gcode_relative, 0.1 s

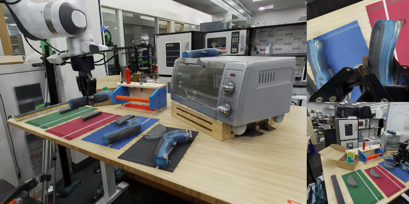R 438 168 122, -2 0 -100, 34 94 -1, 34. Camera -16 -410 305, 81 52 -28, 53 -85 -5

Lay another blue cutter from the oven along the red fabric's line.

G91 G1 X-4.1 Y7.1 Z-11.6 A-0.1 B-0.2 C0.7 S0.3
